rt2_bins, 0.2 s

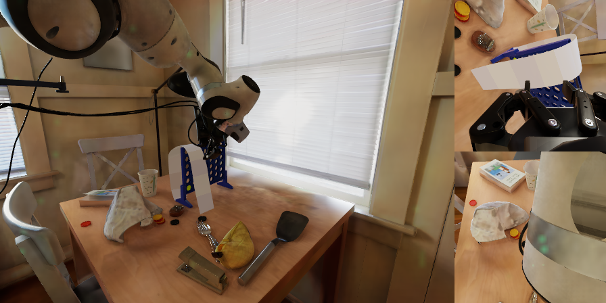R 714 149 237, 7 71 -70, 38 63 67, 57. Camera 174 -503 434, 70 68 -23, 70 -71 0

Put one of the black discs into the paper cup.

0 117 123 119 124 107 149 92
